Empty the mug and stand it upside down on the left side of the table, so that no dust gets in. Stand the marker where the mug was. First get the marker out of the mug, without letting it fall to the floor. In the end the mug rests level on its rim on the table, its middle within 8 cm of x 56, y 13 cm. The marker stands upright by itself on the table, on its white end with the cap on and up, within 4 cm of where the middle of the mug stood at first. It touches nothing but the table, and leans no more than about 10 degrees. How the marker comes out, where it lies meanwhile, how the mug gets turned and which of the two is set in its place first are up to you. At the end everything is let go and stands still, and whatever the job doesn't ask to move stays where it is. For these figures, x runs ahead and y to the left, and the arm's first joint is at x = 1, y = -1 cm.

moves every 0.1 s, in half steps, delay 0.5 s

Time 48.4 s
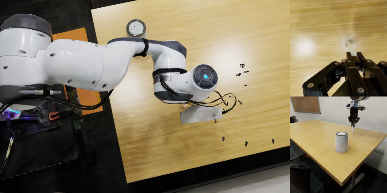C578 R537779306500600501401500486017e429663305

R399452513
R383468516
R377480518
R373490521
R397494517
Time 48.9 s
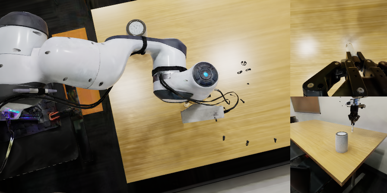C578 R538773306502600500401502486017e426660305

R397494519
R395494521
R387494522
R407494520
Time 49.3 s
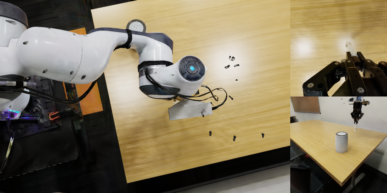C578 R525768307500600499401500486017e418651306

R405498520506502500490
R409504520506502500490
R419508520506502500490
R437522516506502498490
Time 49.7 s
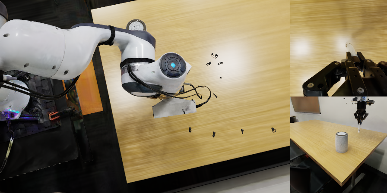C578 R513768308500600498401499486017e410644307

R457530513506504498490
R471536512506504498490
R479530511506502500490
R487528509
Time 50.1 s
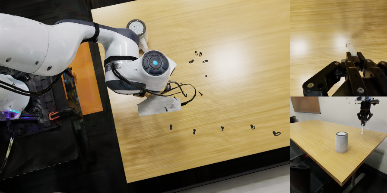C578 R502769309499600498401499485017e402640308

R493528509
R495530508
R497532508
R496528506
